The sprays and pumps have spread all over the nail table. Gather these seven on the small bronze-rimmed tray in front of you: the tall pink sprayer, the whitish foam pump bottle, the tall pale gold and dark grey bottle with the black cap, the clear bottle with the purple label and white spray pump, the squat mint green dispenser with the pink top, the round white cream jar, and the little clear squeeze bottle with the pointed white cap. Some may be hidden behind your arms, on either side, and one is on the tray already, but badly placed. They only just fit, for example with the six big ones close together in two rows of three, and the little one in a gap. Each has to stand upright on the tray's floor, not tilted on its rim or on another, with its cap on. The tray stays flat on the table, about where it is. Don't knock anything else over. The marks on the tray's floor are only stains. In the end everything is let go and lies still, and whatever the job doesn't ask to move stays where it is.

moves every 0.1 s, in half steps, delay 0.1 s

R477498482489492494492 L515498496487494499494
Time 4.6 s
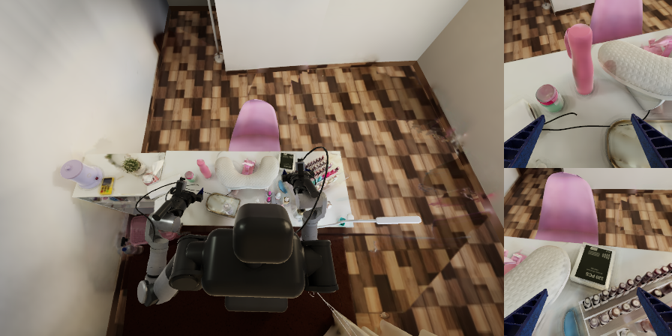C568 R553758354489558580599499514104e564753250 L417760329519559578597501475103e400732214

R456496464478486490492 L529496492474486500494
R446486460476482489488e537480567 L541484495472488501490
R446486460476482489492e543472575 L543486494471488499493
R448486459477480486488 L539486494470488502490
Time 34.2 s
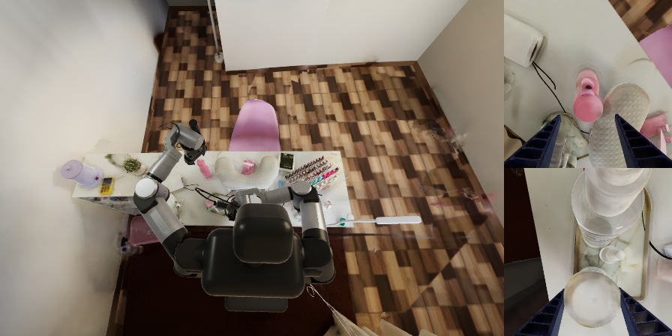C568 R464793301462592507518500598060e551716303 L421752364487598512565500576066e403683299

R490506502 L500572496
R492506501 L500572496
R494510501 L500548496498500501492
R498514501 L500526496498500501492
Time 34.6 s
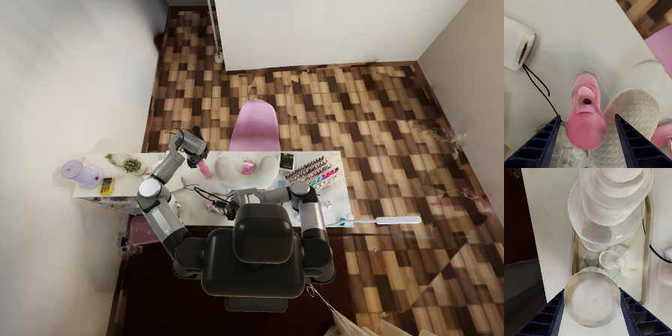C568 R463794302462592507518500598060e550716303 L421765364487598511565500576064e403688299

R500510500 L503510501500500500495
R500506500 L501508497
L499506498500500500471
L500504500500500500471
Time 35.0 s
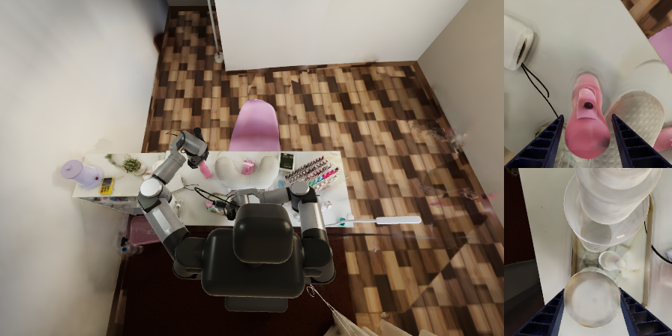C568 R463795302462592507518500598060e550717303 L421767364487598511565500576052e404689299

R497502499501500502514 L499502498500500500484
R497502499501500502513 L499502498500500500488
R501500497500500500509e499492503 L500502500500498500488
Re498492505 L500502500500498500488
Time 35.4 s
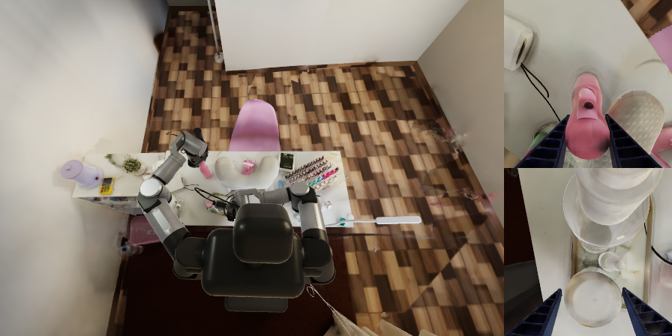C568 R462796302461592507518500598071e550717302 L421767364487598511565500576043e403689299

hold
hold
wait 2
R500470500 L500492500
R500440500 L500484500
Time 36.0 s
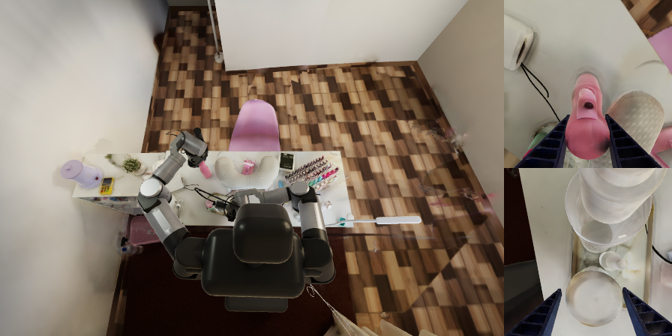C568 R463795302462592507518500598072e550716303 L421767364486598511565500576043e403689299

R496448502 L500482500
R509452507 L502470504
R526444510 L502460504
R538448518500502500500 L502468506
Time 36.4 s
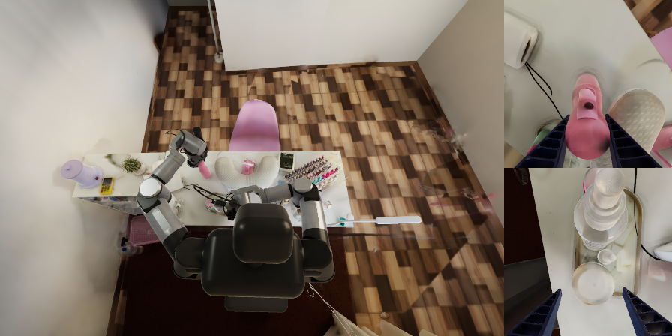C568 R464784302462592507518500598072e552711305 L421764363486598510565501576043e403688299

R550464520500504500500 L502484506
R558474523 L502492504
R558476519500504500500 L502492504
R558476519499504498496e557494491 L502492504
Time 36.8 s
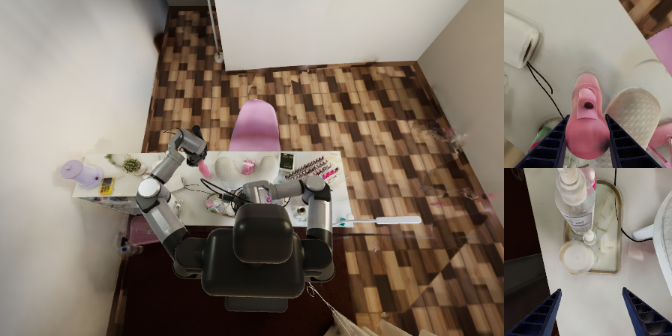C568 R475777307462592508521500598072e563706307 L421762363486598511565501576043e403687299

R559476516e556496489 L502492504
R558476514500504500500 L502494504
R559476511 L501496502
R561476504500504500500
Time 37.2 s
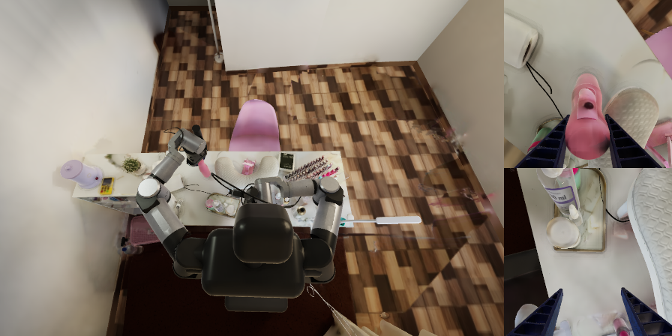C568 R488772310463593509523500597068e575703304 L421761364486598511565500576043e403686299

R560476503
R560476498500504500495
R561476495500504500495
R560478492500502500495
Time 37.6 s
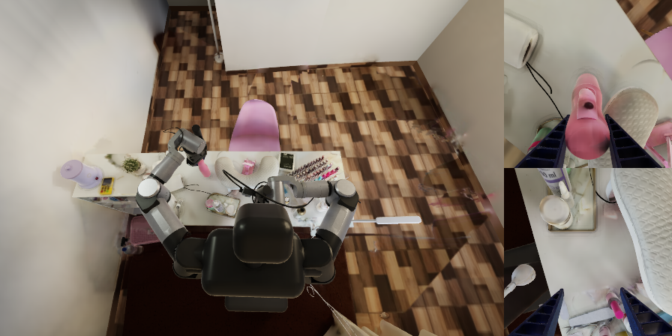C568 R501767311464593510526500597065e587699300 L421761364486598511565500576043e403686299

R560478492500502500500e554488464
R559476490500504500500e554486459
R561478491
R561478491500502500500
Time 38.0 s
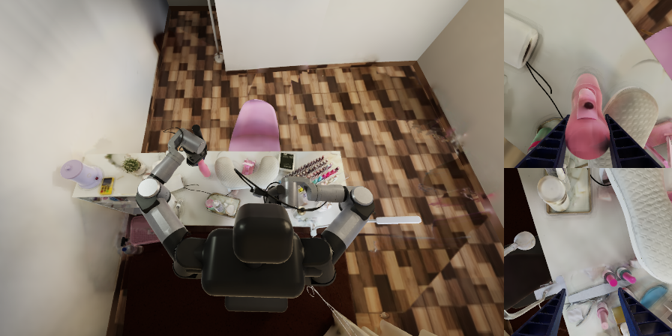C568 R514762309464593511528500596062e599694292 L421761364486598511565500576043e403686299

R561480491499504498500
R561482489499504498495
R561484489500504500495
R562488488
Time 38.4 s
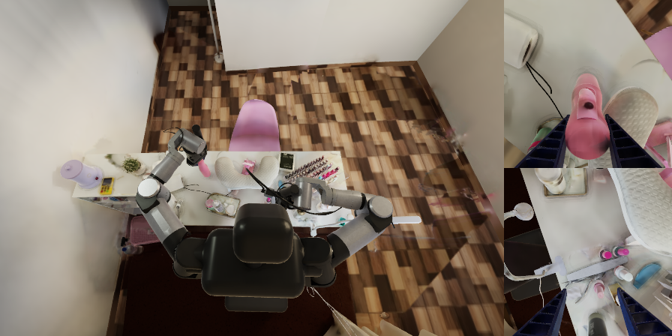C568 R527759307465593511530500595059e610687281 L421761364486598511565500576043e403686299

R564490486500504500500
R563492484
R563496484
R565498485499504498500
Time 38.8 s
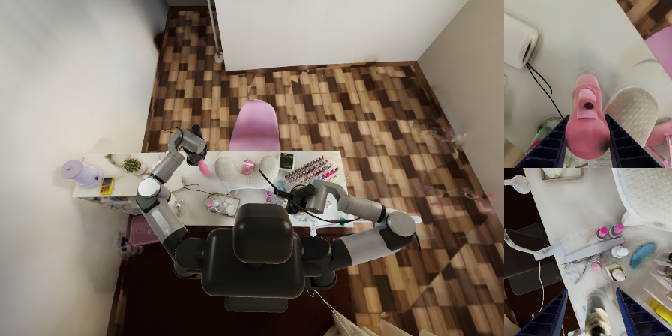C568 R541757304465593512532500595057e617676266 L421761364486598511565500576043e403686299

R565500483
R537500490
R533506490500504500495
R536506489500502500495
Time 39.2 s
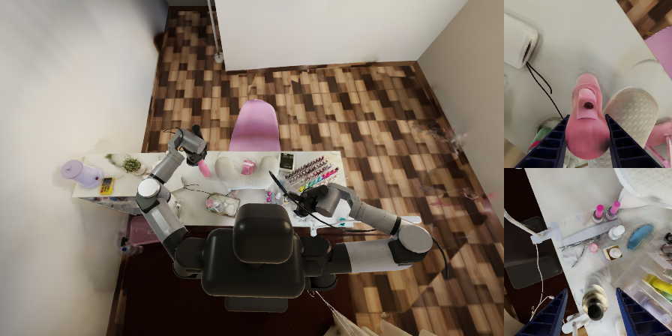C568 R551757302466593512534500594056e618666254 L421761364486598511565500576043e403686299

R538508488
R524506494
R516510497
R514514496
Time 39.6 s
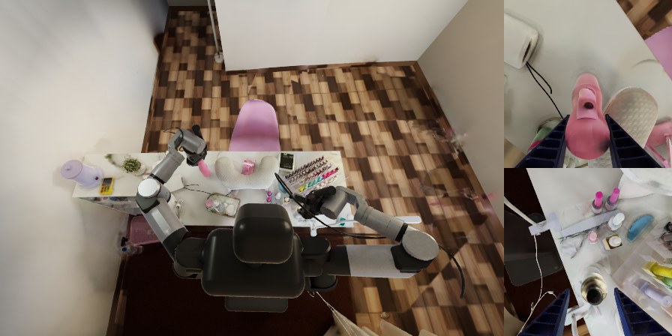C568 R557758299467593512534500594053e618660249 L421761364486598511565500576043e403686299

R514514498
R513512499
R509510501
R509508501
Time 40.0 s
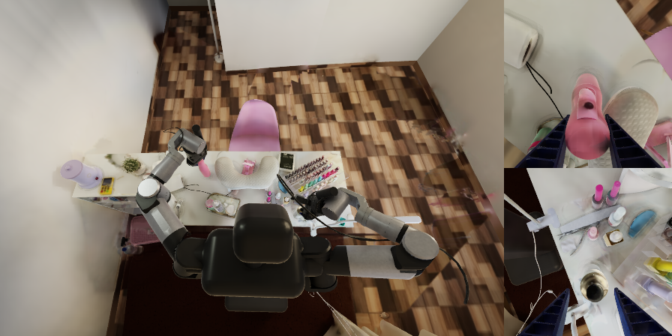C568 R559760299467593512534500594053e618660248 L421761364486598511565500576043e403686299

R507508501
R508508499
R508508499
R506506499
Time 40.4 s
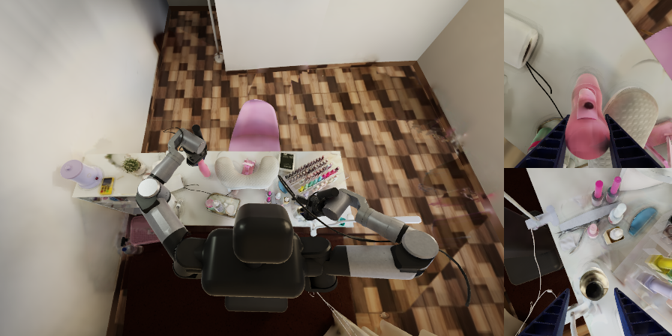C568 R560762298466593512534500594053e618660248 L421761364486598511565500576043e403686299

R503502503
hold
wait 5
R504516500 L502498475500498500490
R510534502 L507498451500494500490
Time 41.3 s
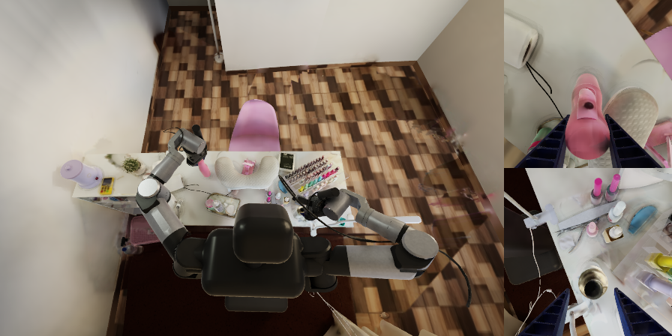C568 R561763299467593512534500594053e618660248 L421761363486598511564500577043e402686298

R508542499 L508502438497494499490
R504542498 L512502436497496499490
R501530497498502501488 L510500437500494500490
R499518498498502501488 L514502435500494500490
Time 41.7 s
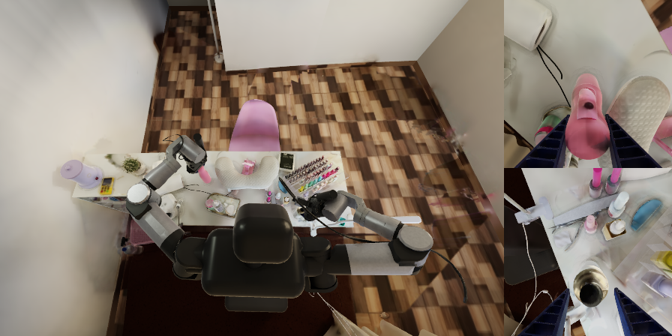C568 R562771299467593512534500594050e619665251 L423760351486598511560500580043e395684292

R500510500500502500493 L520504439500494500490
R500504500 L525506441500496500490
R499502498500500500471 L531508445500496500490
R499500498501500502472 L534510448498496501490
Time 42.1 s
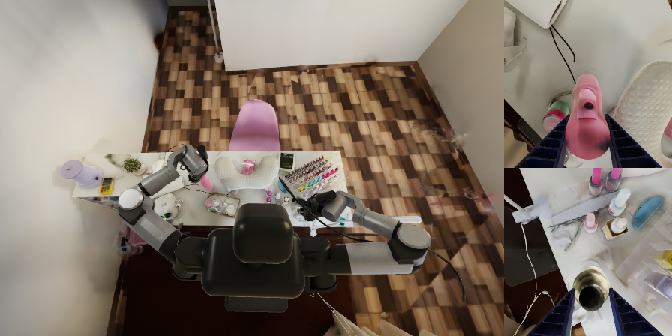C568 R563772299467594512535500594035e619666252 L427760339486598510555499584043e391682287

R499500498501500502484 L540510452498496501490
R499500498500500500488 L541512454
R500500500500500500488 L546514454499498498490
R500500500500500500488 L546514456500496500490
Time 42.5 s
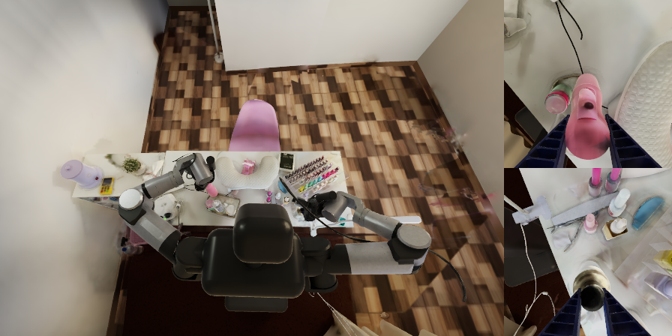C568 R562772299466593513535500594025e619666251 L435761330485598510551499586043e391682288

R500484500 L528510473e508516509
R500468500 L509506490
R500454504
R499454503
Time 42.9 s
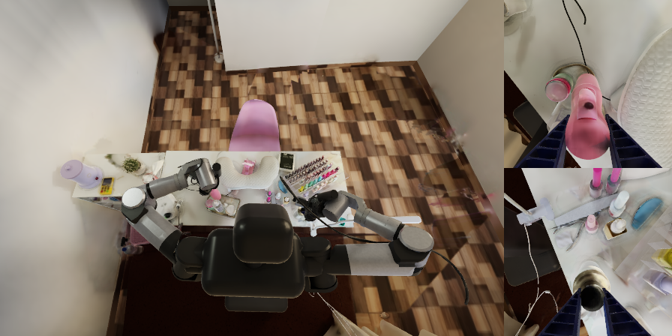C568 R563768298466593512535501594025e618663250 L440763326485598510550499586043e392684289

R500460504
R499468503
R500472504
R499478503
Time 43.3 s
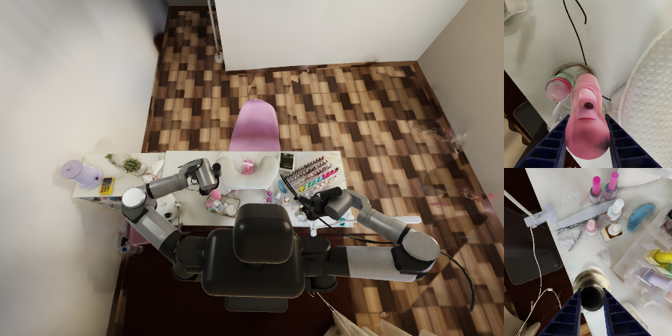C568 R563761298466593512535501594025e617658247 L440763325485598509550499586043e392684289

R500482504
R499484503
R499486503
R499488503 Le500488500
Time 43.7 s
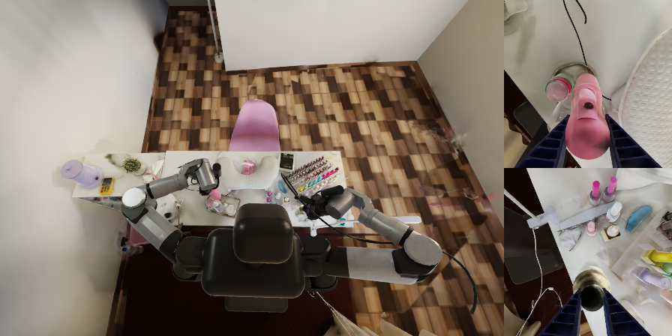C568 R562758299466593512535500594025e616656245 L440763325485598509550500586043e392684289

R499488503 Le500486500
R501488502 L497496503
R501490502
R499494503
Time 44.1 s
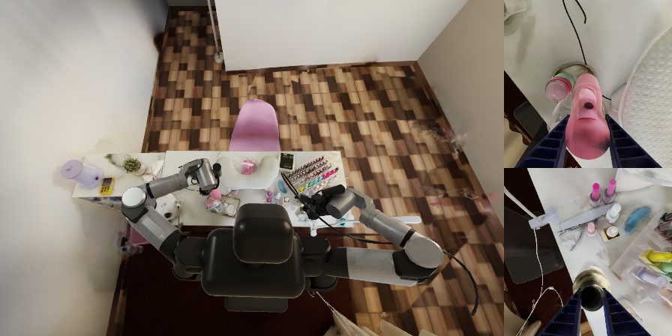C568 R563756299466593512535500594025e616655244 L440763325485598509551500586043e392683289

R499496503
hold
hold
hold
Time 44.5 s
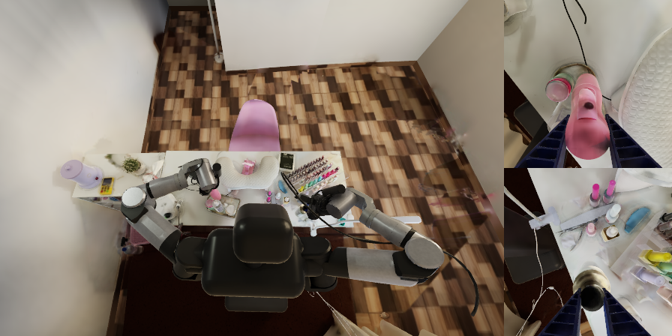C568 R562755299466593512535500594025e616655244 L440763325485598509551500586043e392683289

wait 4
R477482503 L504502494
R457464506 L506504489
R441462510501496502490 L506506489
R438466514 L504508489
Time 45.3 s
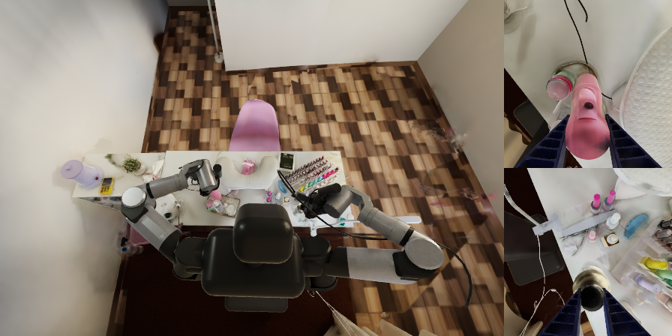C568 R557751299467593512535501594025e616657247 L440763324485598509550499586043e392683289

R435474517502496499490 L503514492
R433480520 L500516496
R431488521501496502490 L501512497
R432494525 L501508497
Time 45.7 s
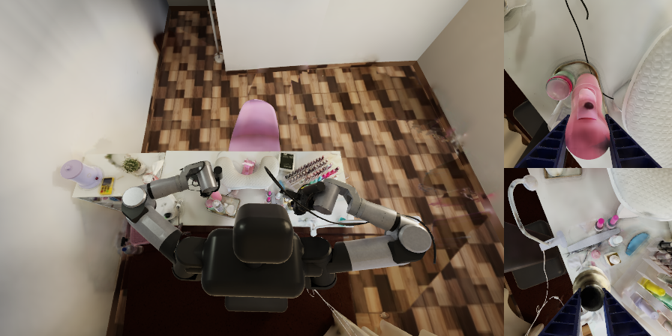C568 R543746302467594511534501594025e617669261 L441765323485598510550499586043e392684289

R433498527503496501490 L501506497
R432498525 L501506497
R434500524 L502504499499500498514
R434500524e446544578 L501504497499500498514
